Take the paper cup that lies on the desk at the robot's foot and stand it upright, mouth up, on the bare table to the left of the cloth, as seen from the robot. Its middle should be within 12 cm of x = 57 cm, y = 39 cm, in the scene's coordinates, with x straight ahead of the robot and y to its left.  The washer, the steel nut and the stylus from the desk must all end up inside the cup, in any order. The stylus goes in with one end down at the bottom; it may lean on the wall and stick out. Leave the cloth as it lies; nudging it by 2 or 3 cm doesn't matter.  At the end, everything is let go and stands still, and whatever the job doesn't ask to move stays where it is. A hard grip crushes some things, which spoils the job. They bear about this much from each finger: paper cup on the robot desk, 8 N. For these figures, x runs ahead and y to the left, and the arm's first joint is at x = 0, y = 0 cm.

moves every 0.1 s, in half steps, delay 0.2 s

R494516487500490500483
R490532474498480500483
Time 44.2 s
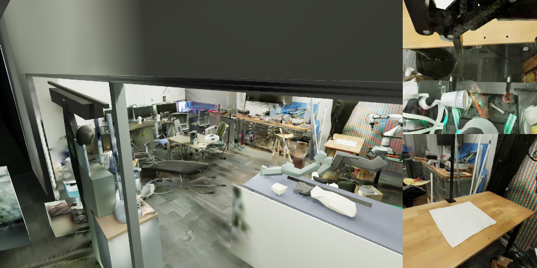C517 R999787999498593464439471426085e999719999

R482552459496468499485
R480566448498460500494
R478574444498456500500
R481578442500454500500
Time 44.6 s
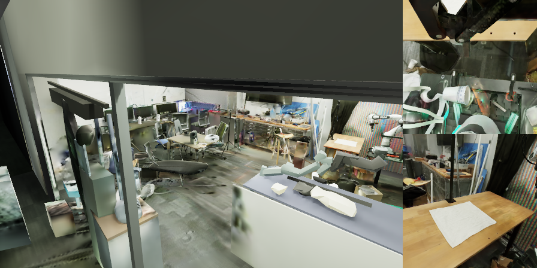C517 R999791999502593462446469422068e999719999

R483578443500454500500
R484576445500454500500
R484574445500454500500
R484574445500454500500
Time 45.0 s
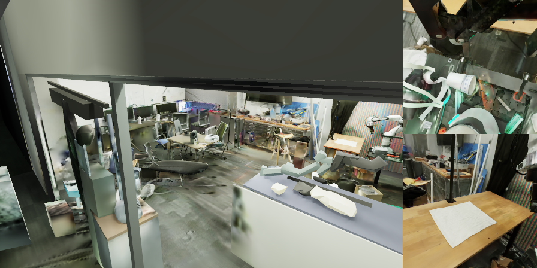C517 R999802999511591461464467413068e999719999

R484574447500452500500
R484576447500452500500
R484576449500452500500
R482576449500454500500
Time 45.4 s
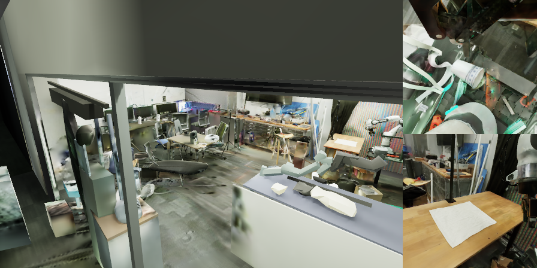C517 R999813999520591463485465408068e999719999

R482576449498454502500
R482576449498454502500
R482576447496454501500
R480576446496452499500
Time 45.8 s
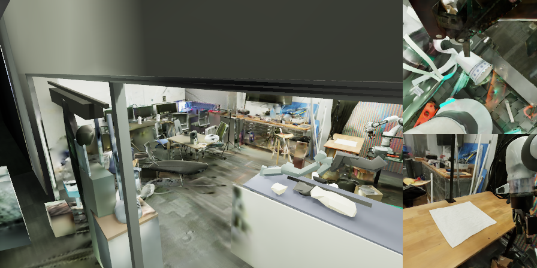C517 R999823999528590468507465407068e999717999

R480578444494452499500
R480578444492452499500
R484580445492452499500
R486582447492454499500
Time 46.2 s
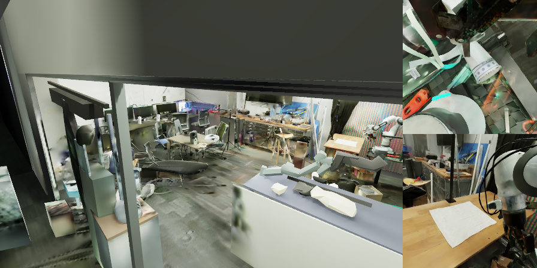C517 R999834999536590475529464411068e999714999

R488584448492454499500
R490582450492458499500
R493560465492470499500
R497554469494474499500
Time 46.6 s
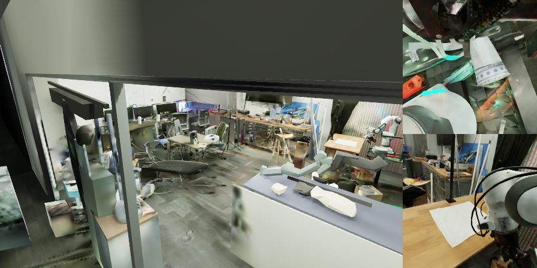C517 R999846999542589482549462422068e999711999

R498548473494476501500
R498546473494478501500
R499534478494484501500
R499530480494486501500
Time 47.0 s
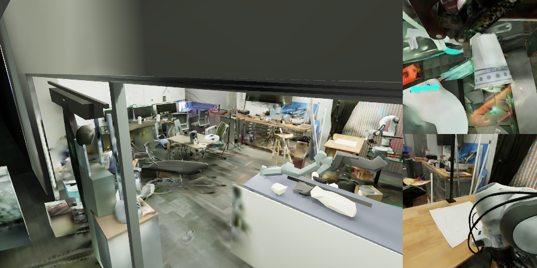C517 R999854999545588487559460430068e999710999

R499526482496488501500
R498524484496488501500
R500522484496490501500
R500520484496492501500
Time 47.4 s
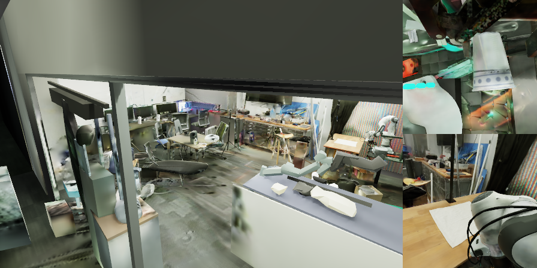C517 R999859999546588490564459435068e999709999

R500518486496492501500
R500520486496490501500
R500518486496492501500
R502512488496494501500
